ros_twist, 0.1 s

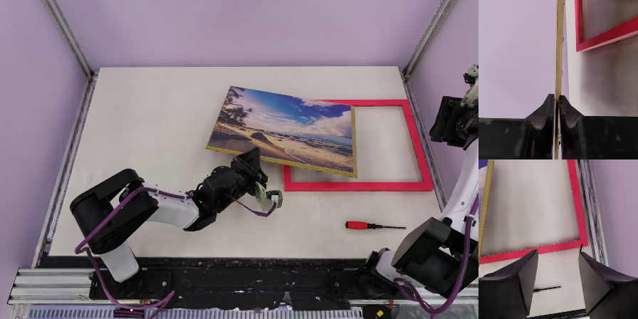R 299 -459 269, 71 -12 -69, -17 -98 -1, 46. L 311 -20 152, 69 -70 -18, -22 4 -98, 6. Camera -178 16 968, 50 1 -86, 0 -100 -1

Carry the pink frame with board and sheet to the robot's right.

right_twist: {linear: {x: -0.006, y: -0.002, z: -0.005}, angular: {x: 0.01, y: 0.02, z: -0.02}}
right_gripper: {position: 0.046}
left_twist: {linear: {x: 0.004, y: -0.140, z: -0.010}, angular: {x: 0.04, y: 0.00, z: -0.08}}
left_gripper: {position: 0.000}
